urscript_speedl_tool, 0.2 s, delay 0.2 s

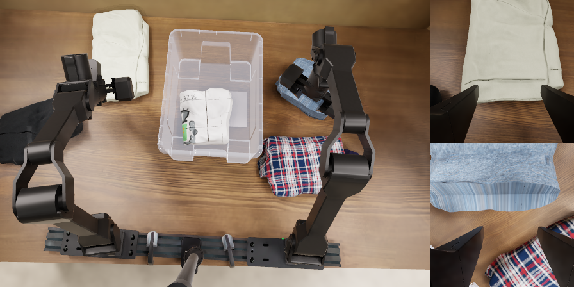R 277 822 407, 9 99 7, 78 -3 -63, 56. L -306 824 451, -2 79 61, 100 -4 8, 64. Camera 930, 1 95 32, 100 -1 0

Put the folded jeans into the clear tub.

speedl(in_tool([0.036, -0.008, 0.045, 0.00, 0.00, 0.00]), a=5) # right
rq_move(90) # right
speedl(in_tool([0.000, 0.000, 0.000, 0.00, 0.00, 0.00]), a=5) # left
rq_move(66) # left
